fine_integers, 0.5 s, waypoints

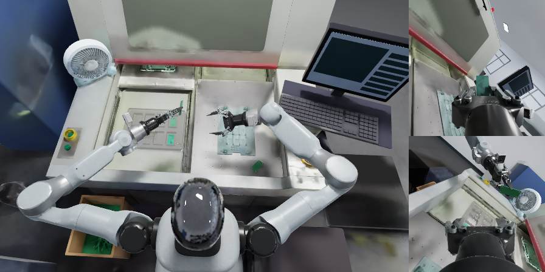R 506 -21 284, 6 91 -42, 77 23 59, 84. L 540 114 357, 63 -77 -5, -42 -40 82, 33. Camera -104 -18 1301, 47 1 -88, 4 -100 1
50614,-2123,28440,-10443,-20981,-13781,8389,54015,11352,35749,17178,613,9871,3301

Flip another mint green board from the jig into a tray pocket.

48983,-6463,25989,-10741,-22541,-12013,7828,54082,11395,36544,19418,645,9557,0
